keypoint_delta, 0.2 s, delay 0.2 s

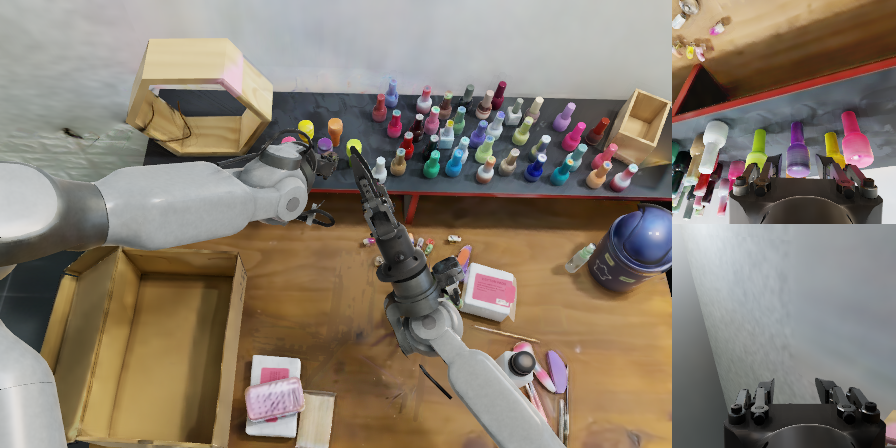R 27 650 425, -42 -68 60, 2 66 75, 49. L -26 864 579, 23 71 66, -94 -1 34, 41. Camera 1076, 0 90 44, 100 0 0

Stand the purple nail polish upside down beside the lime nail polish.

R500500500500497496500503503 L489443467493498505509498498
